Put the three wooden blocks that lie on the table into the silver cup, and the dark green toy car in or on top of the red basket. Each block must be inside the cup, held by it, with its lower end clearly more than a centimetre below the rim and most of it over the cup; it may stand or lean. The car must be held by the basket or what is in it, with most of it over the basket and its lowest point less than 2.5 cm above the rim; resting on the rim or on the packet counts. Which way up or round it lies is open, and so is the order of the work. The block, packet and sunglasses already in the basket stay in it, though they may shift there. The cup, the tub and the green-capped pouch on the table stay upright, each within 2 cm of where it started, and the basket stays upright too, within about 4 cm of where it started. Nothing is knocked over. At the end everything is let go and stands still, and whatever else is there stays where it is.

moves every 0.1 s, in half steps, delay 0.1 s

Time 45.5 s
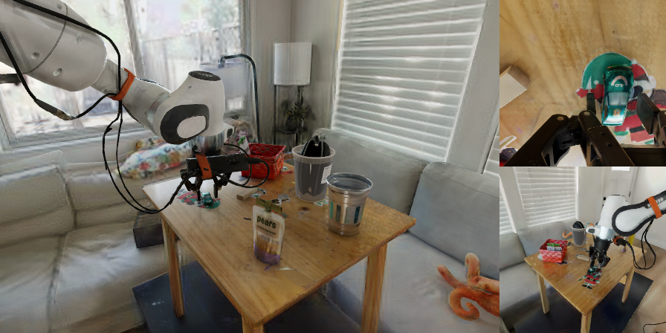C521 R466596433491597524406499467043e410491324

R500508500500500498460
R500506500502500500464
R498506502502500500467
R498504502502500500474
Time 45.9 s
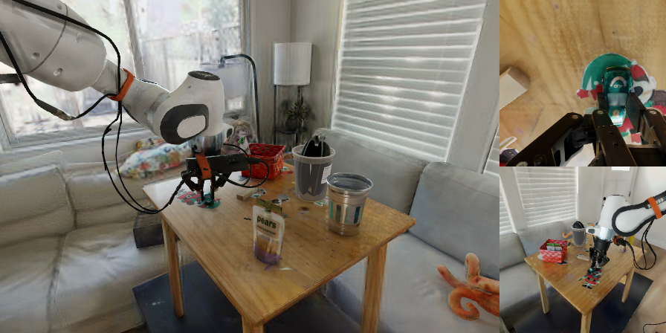C521 R466596433491597523406499467026e410491324

R498492502502500500474
R498482502502500500474
R503454504
R505430505
R519416515502500500490
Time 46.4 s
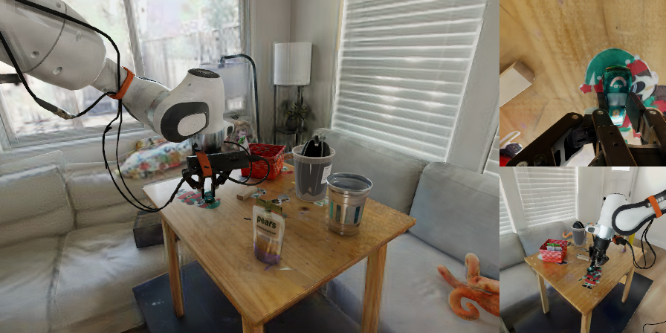C521 R467592435492597525406501467026e410491324

R534412522504502497490
R565420543507502495490
R588430561509502494490
R608444582511500494490
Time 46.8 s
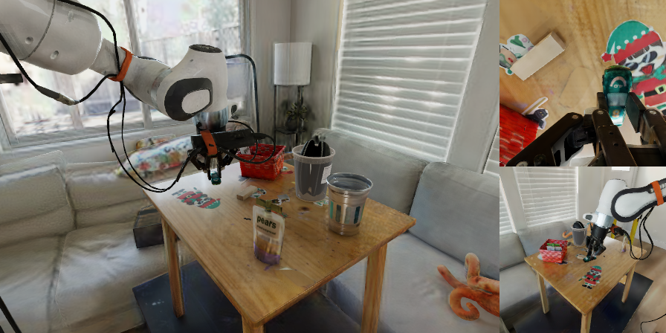C521 R475578440497596529405507469026e411492325

R622456600511500496490
R625466618512500498490
R625472630514500498490
R611476645513500496490
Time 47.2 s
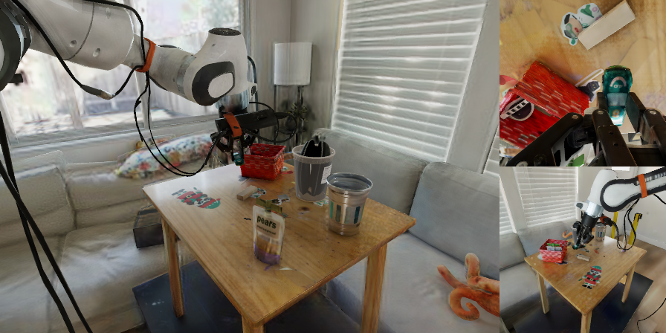C521 R492571454503593536406515471026e422497332

R601478653515498495490
R579482646513498496490
R565486635512498498490
R549490603508498499490
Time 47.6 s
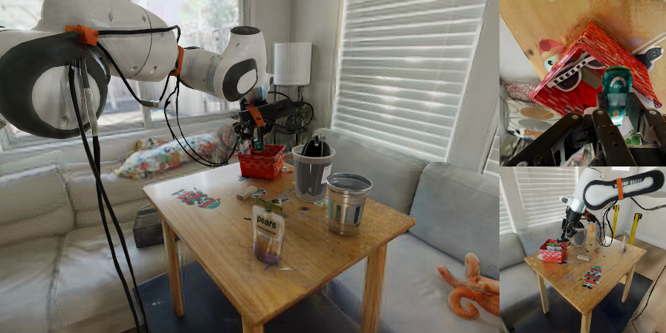C521 R504567474508590543407522472026e433508343

R538492578
R527494548
R519494525
R512496510
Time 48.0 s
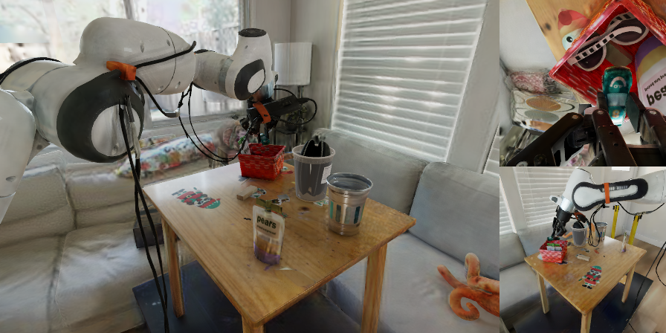C521 R508567483509589545407523472026e438516351

R509496503
R506498499
R504500499
R504502499
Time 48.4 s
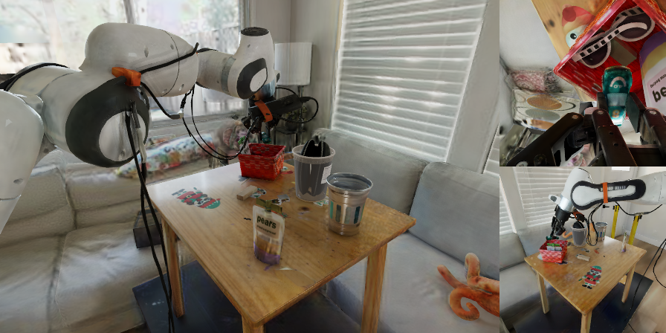C521 R508566483508589545407523472026e439518352

R502504500
hold
hold
hold
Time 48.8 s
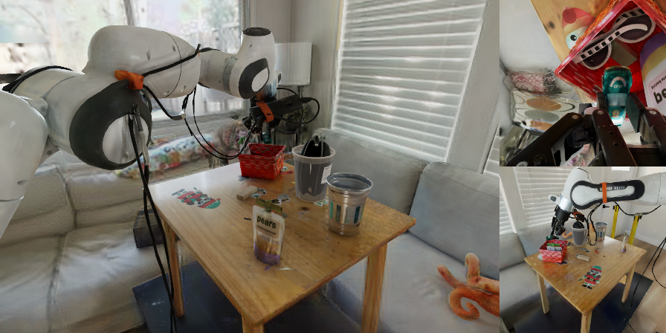C521 R509567483507589545407522472026e439519353

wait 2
R500512502
R503524508
R504550509
R506570511
R508574511
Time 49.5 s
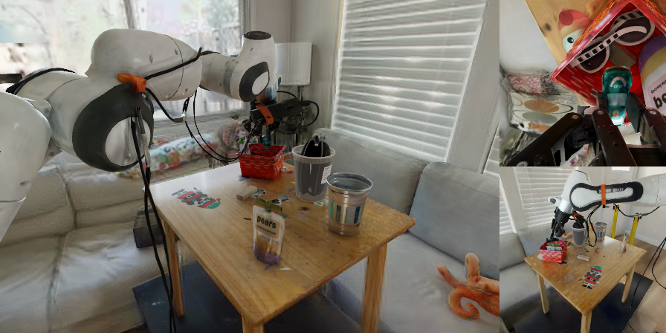C521 R509571484506590543406520471026e440520354

R508570509
R505556507505500495490
R505542503505500495490
R502530500505498495490
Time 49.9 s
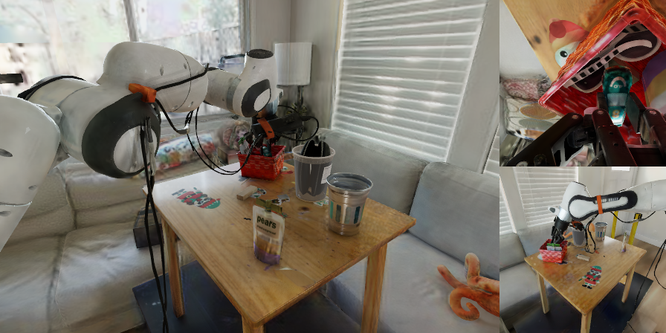C521 R509581485506590543406520472026e441523355

R504522497503498495490
R504514497
R506508497503498495490
R506504499505498495514
